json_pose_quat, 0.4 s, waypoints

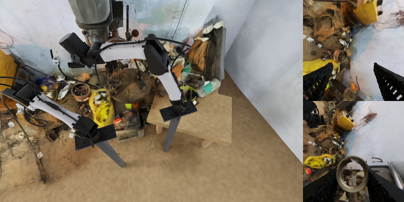R 345 239 746, 77 49 -41, 57 -22 79, 54. L 450 617 388, 80 28 -52, 54 2 84, 93. Camera -341 49 1240, 51 -18 -84, -33 -94 0
{"right": {"position": [0.345, 0.239, 0.746], "rotation": [0.131, 0.579, 0.609, 0.527], "gripper": 0.054}, "left": {"position": [0.450, 0.617, 0.388], "rotation": [0.250, 0.561, 0.668, 0.420], "gripper": 0.093}}

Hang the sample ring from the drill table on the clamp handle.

{"right": {"position": [0.388, 0.196, 0.714], "rotation": [0.217, 0.615, 0.560, 0.510], "gripper": 0.014}, "left": {"gripper": 0.094}}
